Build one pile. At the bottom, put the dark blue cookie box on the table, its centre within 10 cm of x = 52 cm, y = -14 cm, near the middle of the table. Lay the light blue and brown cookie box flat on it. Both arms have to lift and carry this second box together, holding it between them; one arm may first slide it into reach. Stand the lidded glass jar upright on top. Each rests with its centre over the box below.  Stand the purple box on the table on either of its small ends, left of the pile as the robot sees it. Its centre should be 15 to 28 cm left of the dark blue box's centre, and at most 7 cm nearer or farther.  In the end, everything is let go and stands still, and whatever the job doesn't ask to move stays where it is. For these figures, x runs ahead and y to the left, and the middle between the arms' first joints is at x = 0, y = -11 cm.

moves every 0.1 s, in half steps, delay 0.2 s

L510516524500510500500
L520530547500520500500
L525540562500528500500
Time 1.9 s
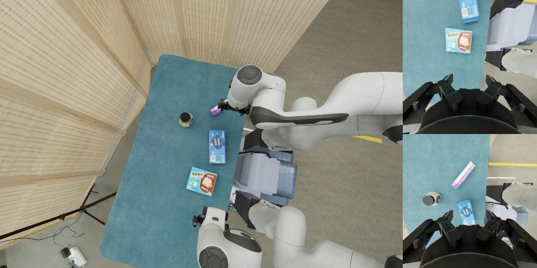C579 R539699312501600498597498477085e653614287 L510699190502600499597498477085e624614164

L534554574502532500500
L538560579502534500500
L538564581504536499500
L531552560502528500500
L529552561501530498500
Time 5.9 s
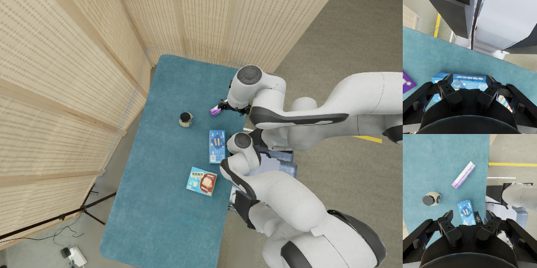C579 R539699312501600498597498477085e653614287 L546754273502600500504500400085e575610197

L509526520500508500500
L506522517500506500500
L505520513
L502516510
L502512508
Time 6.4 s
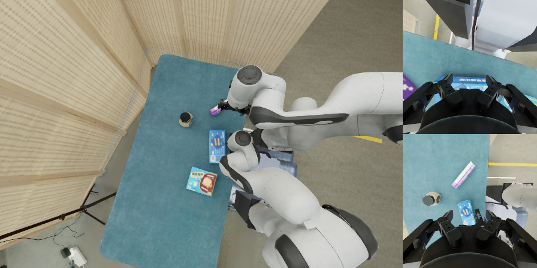C579 R539699312501600498597498477085e653614287 L547757276502600500500500400085e573612200

L501510506
L501510506
L503510505
L501508504
L500506502
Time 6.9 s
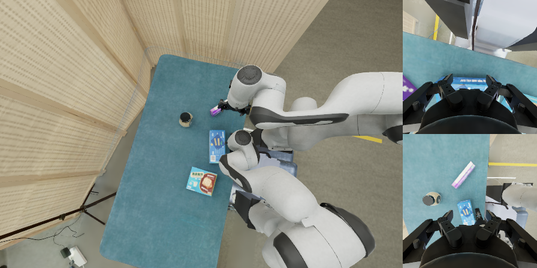C579 R539699312501600498597498477085e653614287 L547758277502600500498500400085e572612201

hold
hold
hold
hold
hold
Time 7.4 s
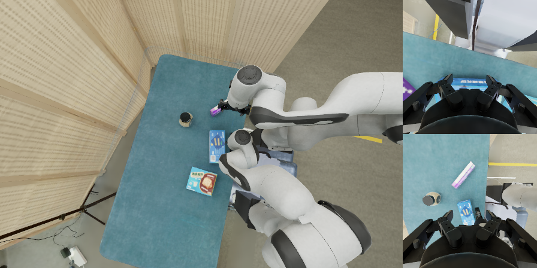C579 R539699312501600498597498477085e653614287 L547759277502600500499500400085e571613202

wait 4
L501514504
L502530510500496500500
L502552510
L504572507
L501576506
L501572506
L481552509
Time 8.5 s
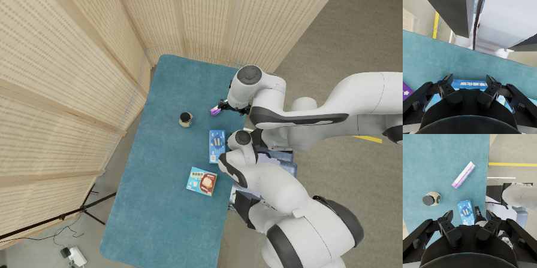C579 R539699312501600498597498477085e653614287 L547764278501600500500500400085e569615205

L463530509
L441514510
L426506508
L411504505
L399506500
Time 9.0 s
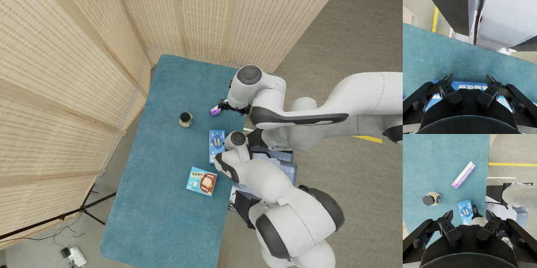C579 R539699312501600498597498477085e653614287 L543771278501600500502500400085e563620211

L413508496
L409508497495504497500
L407508498495504497500
L422508500497506497500
L414508500497506497500
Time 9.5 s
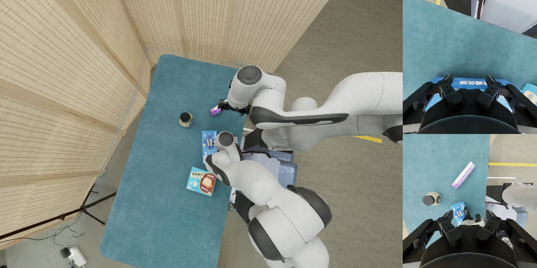C579 R539699312501600498597498477085e653614287 L528771279500600501503501400085e558621210

L409508499497506497500
L421508498497504497500
L413506498497504497500
L407508498497504495500
L419508499497506495500
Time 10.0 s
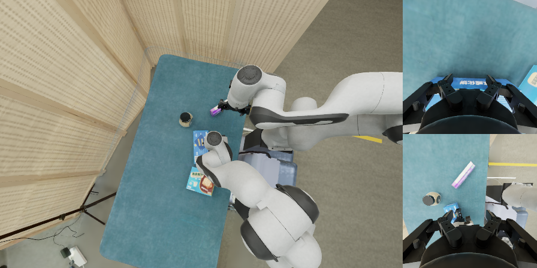C579 R539699312501600498597498477085e653614287 L514771279500600501503501400085e553624210

L422508500499504494500
L428508501499504494500
L449506502499504494500
L466506502499504494500
L508502500499504494500
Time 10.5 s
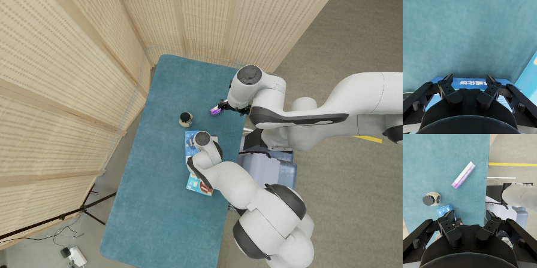C579 R539699312501600498597498477085e653614287 L501771279499600501503501400085e548627210

L541498500499504494500
L543498500499504494500
L550448494499504496500
L548398486
L537400483
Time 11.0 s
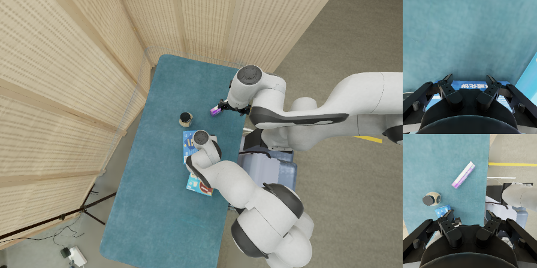C579 R539699312501600498597498477085e653614287 L502771280500600500501500400085e548627210

L531416476
L524450472
L522480472498498492500
L521496474498498492500
L520498479498500492500
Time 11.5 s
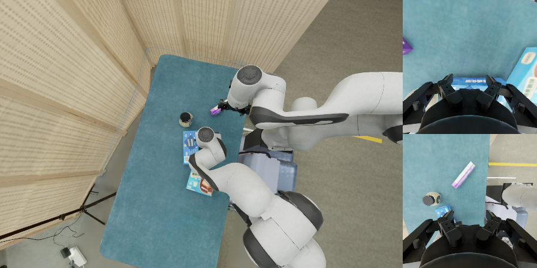C579 R539699312501600498597498477085e653614287 L505759281498600501500501400085e554621206

L515496484499502494500
L508492492
L503490497
L500490500
L500494500
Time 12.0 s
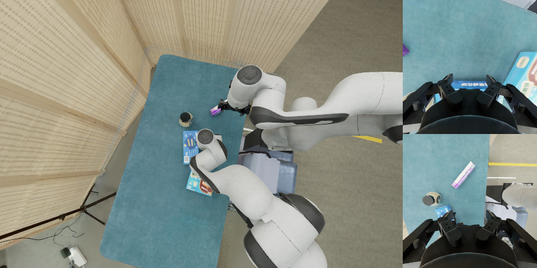C579 R539699312501600498597498477085e653614287 L507760278502600500501500400085e554620205

hold
hold
L500504500
L499504502
L499504502
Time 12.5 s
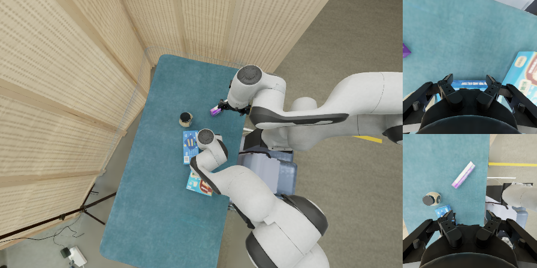C579 R539699312501600498597498477085e653614287 L507758278501600500500500400085e555620204

L499504502
L499504502
L499504502
L499504502
R496518476500508500500 L490502484501496498500
R491536453500514500500 L479500466501492496500
R489546437500518500500 L475498455501490494500
R484558424500522500500 L472496443502488493500
R483566420500524502500 L472490437502488493500
R480570416500526502500 L475486432502488493500
R485556438500520500500 L483484448501490496500
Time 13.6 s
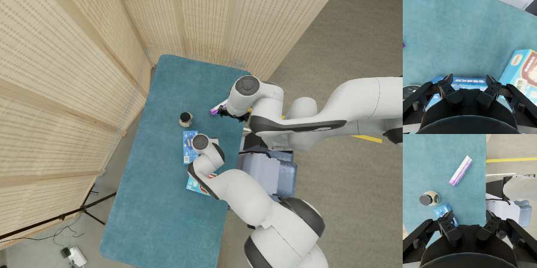C579 R538703305502600498595498469085e653614286 L503759272505600501506501400085e554619202

R484556436500522500500 L485484448501490494500
R482558434498524500500 L485484446501490494500
R479564423499526502500 L483486438502488493500
R485554438498520500500 L485486448501492496500
R484558434500520500500 L484488444501490494500
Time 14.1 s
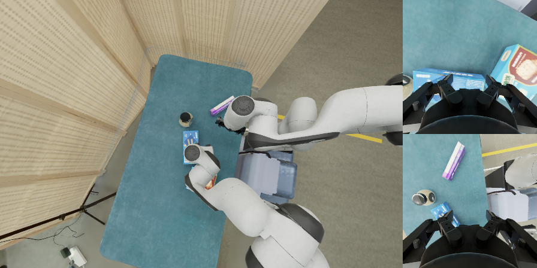C579 R536712293501600499590498457085e649612285 L498759262509600503513501401085e553618197

R484560432498522500500 L484488444501490494500
R481566422499526502500 L479488439500488492500
R486556435498520500500 L483488448501492496500
R486558433500520500500 L481488445501490496500
R484560432498522500500 L480488443501490494500
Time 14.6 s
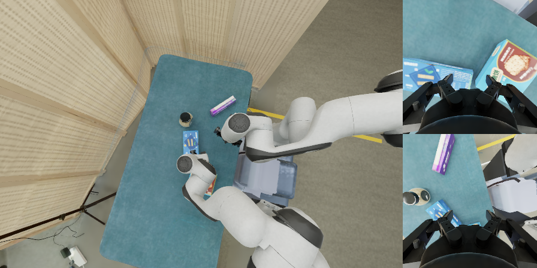C579 R534721281500600499584499446085e643610285 L494758252513599504521502402085e552617193

R481566420498526500500 L478488435500488492500
R486556433498520499500 L483488448501492494500
R485558430498522499500 L481488447501490496500
R480558425496524499500 L479488446502490493500
R475562415496526501500 L477488438502488493500
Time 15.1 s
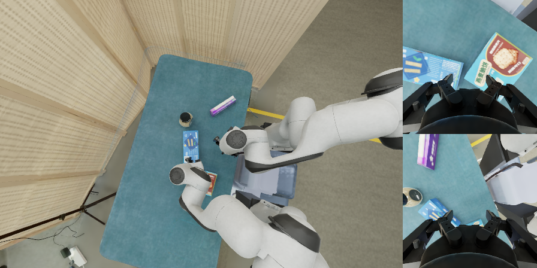C579 R532730270500600501577500436085e634608284 L490758242517598506527501404085e551617190

R479552429496520499500 L480490449501490494500
R481554429496520499500 L477490448501490494500
R476558428498522499500 L475488448501490494500
R475564422498526499500 L470488443502488493500
R476554436498520499500 L473488455503490495500
